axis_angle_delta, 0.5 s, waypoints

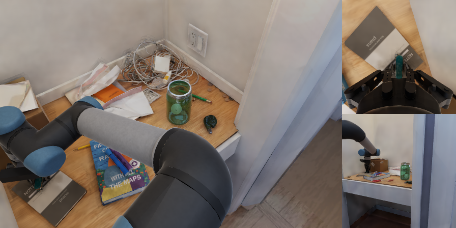R 609 636 31, 1 13 -99, 9 99 13, 35. Camera 145 342 759, 61 -20 -76, -32 -95 0

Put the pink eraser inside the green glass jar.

position: 0.1 -0.2 2.8; rotation: 0.19 -0.86 -0.48 0.3; gripper: 3.5
